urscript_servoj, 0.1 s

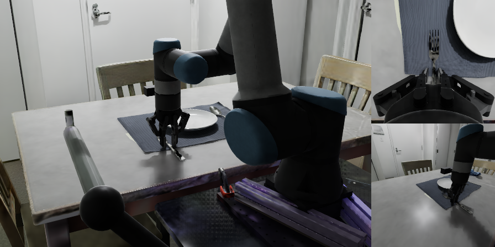R joints -176 -73 132 -149 -90 5, 414 166 24, 0 0 -100, -1 -100 0, 26. Camera -596 600 504, 84 -41 -36, -44 -90 0
servoj([-3.0646, -1.2698, 2.3071, -2.6090, -1.5741, 0.0830])
rq_move(178)

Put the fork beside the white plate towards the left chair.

servoj([-3.0744, -1.2704, 2.3093, -2.6104, -1.5631, 0.0730])
rq_move(255)
